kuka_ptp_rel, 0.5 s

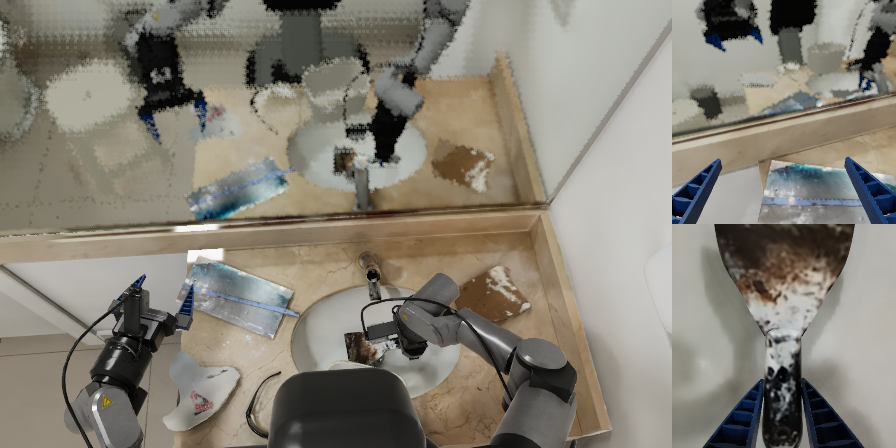R joints -47 -45 63 -75 115 -63 32, 365 -205 -56, -2 9 -100, 99 13 -1, 31. L joints 6 10 28 -119 -114 -53 -42, 443 311 216, 93 -26 -26, -27 -96 -1, 101. Camera 17 -22 1259, 46 -2 -89, -6 -100 -1

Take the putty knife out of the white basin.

R: PTP_REL {A1 1.01, A2 -0.46, A3 -2.35, A4 -1.67, A5 1.02, A6 -1.95, A7 0.19}
R: GRIP(0.0)
